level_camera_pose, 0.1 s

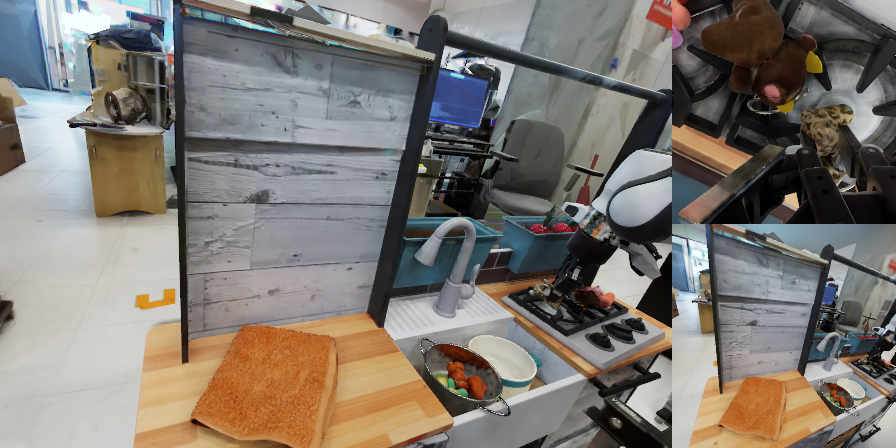R 560 356 632, -7 98 16, -58 9 -81, 24. Camera 514, 6 38 92, 99 -15 0
R640589408493598516442509419024

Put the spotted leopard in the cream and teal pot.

R640586408493598516442509419000
